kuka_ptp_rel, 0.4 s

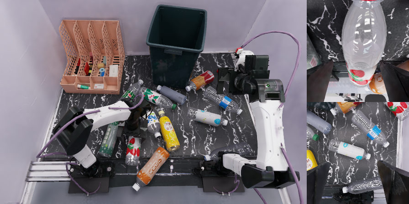R joints -1 66 86 -66 -3 0, 267 -298 316, 70 2 -71, 3 -100 0, 88. L joints -48 95 58 -59 0 -43, 136 121 53, -4 5 -100, -7 -100 -5, 88. Camera -178 13 947, 51 0 -86, 0 -100 0

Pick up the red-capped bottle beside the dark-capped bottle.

R: GRIP(88.6)
L: PTP_REL {A1 0.03, A2 0.56, A3 -1.14, A4 2.14, A5 -0.07, A6 -0.16}
